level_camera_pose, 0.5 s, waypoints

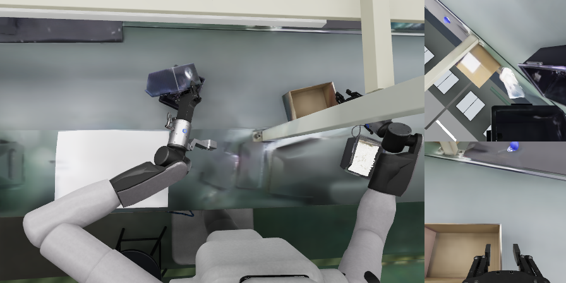R 581 894 239, -16 72 68, 97 0 24, 35. L 14 808 234, 19 28 94, -71 70 -6, 2. Camera 1016, 10 99 7, 100 -10 0
R645723310484572568597500524035 L504702309519528594429570494002

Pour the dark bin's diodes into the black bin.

R645723310484572568597500524036 L473696307495552585459577451000
